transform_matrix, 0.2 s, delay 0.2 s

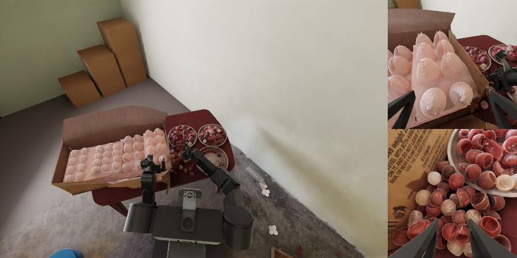R 540 91 78, 42 55 -72, 64 -75 -20, 40. L 364 247 284, 93 2 -36, 3 -100 1, 99. Camera -110 -20 1204, 63 4 -78, 7 -100 1
right matrix: 0.646 0.635 0.423 0.540 0.372 -0.746 0.552 0.091 0.666 -0.199 -0.719 0.078; gripper: 0.040
left matrix: 0.360 0.025 0.932 0.364 0.016 -1.000 0.021 0.247 0.933 0.007 -0.361 0.284; gripper: 0.099

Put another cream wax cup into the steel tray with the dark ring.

right matrix: 0.625 0.654 0.427 0.556 0.345 -0.721 0.601 0.136 0.700 -0.229 -0.676 0.086
